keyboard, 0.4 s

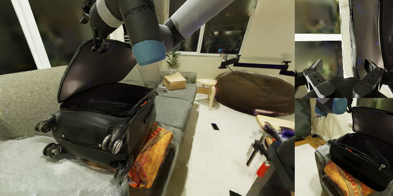R -211 -26 475, -73 31 61, 25 95 -18, 85. Camera 610, -1 43 90, 100 1 0

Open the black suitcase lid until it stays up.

> a71 r34 w33
